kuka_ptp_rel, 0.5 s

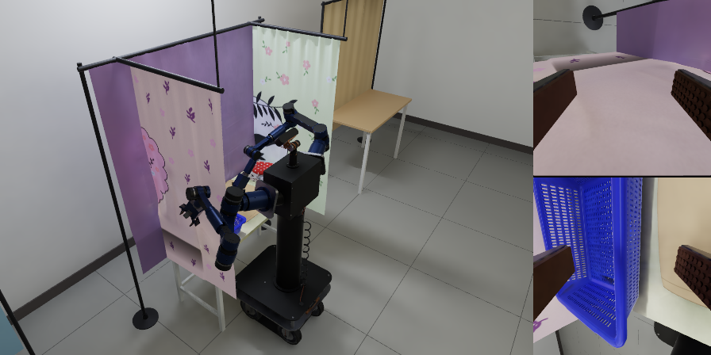R joints -2 62 -93 92 32 82, 363 59 148, 13 63 -76, -2 -77 -64, 75. L joints -11 -57 -153 86 -62 64, 331 450 260, 58 -1 -82, 82 2 58, 75. Camera -1039 1511 1625, 51 -66 -55, -79 -61 0

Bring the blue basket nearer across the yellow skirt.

R: PTP_REL {A1 -4.42, A2 11.47, A3 11.63, A4 -2.51, A5 -1.85, A6 -1.84}
